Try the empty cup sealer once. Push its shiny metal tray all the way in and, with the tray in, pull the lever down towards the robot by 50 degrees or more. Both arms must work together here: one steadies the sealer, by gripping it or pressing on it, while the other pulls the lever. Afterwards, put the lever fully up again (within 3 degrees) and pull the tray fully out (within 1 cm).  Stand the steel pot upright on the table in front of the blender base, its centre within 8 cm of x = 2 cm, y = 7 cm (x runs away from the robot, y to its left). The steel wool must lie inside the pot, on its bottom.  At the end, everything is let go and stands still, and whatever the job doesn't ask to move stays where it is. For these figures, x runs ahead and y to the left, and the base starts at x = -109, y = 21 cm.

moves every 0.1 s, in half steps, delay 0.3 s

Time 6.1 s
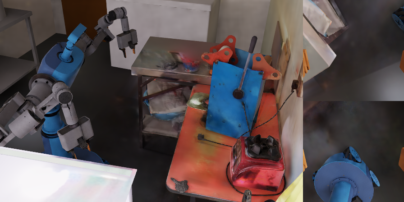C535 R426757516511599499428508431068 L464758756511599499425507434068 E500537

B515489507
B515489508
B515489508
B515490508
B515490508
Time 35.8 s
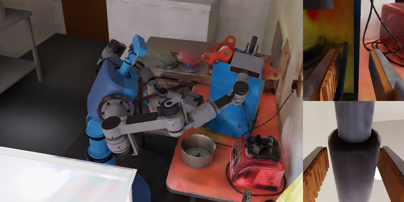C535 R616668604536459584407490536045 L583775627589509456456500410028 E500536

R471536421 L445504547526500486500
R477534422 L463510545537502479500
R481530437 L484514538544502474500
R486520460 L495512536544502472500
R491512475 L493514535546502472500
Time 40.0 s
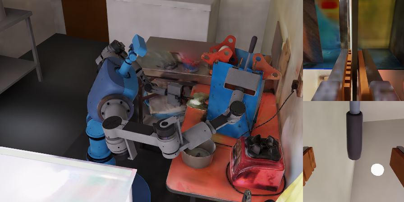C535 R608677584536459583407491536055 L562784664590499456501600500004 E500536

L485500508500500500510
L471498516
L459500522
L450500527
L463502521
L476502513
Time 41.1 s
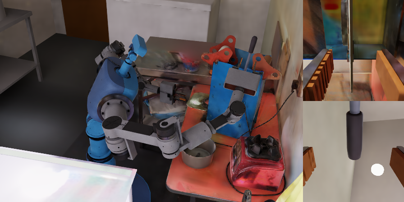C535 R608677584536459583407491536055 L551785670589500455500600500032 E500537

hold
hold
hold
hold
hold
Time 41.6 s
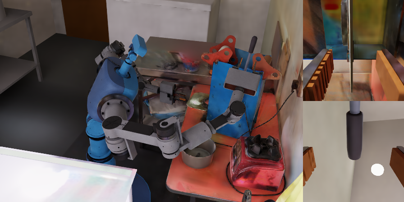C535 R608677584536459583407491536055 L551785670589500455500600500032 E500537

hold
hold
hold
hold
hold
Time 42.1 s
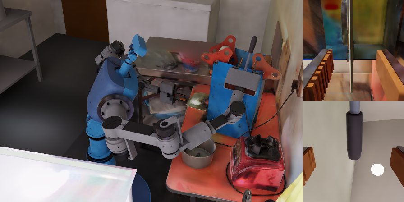C535 R608677584536459583407491536055 L551785670589500455500600500032 E500537

done
